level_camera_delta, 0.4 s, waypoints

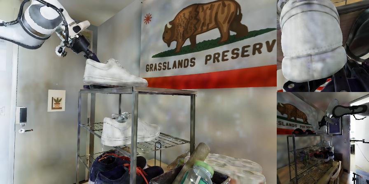R -173 -107 705, 58 71 41, -43 -16 89, 8. Camera 605, 0 -2 100, 100 -3 0

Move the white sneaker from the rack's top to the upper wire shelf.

R343495430503503497492
